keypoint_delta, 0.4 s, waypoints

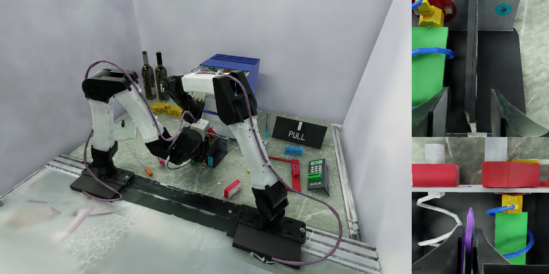R -37 506 819, 38 75 55, 84 -3 -54, 4. L -4 561 709, 52 27 81, 84 0 -54, 30. Camera 627, 0 58 82, 100 0 0

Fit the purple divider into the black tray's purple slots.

R500500500504500498496500503 L500500500476498516526497484
